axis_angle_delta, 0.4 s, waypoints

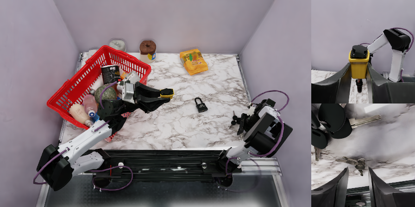R 173 -455 20, 7 -2 -100, -31 -95 0, 36. L 179 10 417, 11 -87 49, -99 -12 1, 24. Camera -151 56 973, 47 -2 -88, 0 -100 2

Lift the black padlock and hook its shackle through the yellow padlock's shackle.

right position: 2.0 1.9 5.0; rotation: -0.56 0.17 -0.81 0.2; gripper: 7.1
left position: 0.0 0.0 0.0; rotation: 0.04 -0.89 0.46 0.2; gripper: 0.0
